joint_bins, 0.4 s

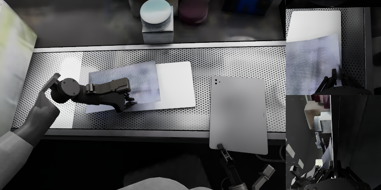R joints -50 18 -18 -79 111 -12 66, 166 -253 3, 100 1 0, 0 0 -100, 6. L joints -65 36 86 -81 -34 16 -55, 411 -1 86, -12 -66 -74, -98 18 1, 9. Camera 127 -49 868, 35 0 -94, -30 -95 -12

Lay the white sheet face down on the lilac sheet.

128 128 128 128 128 128 128 0 126 98 129 138 129 141 134 0
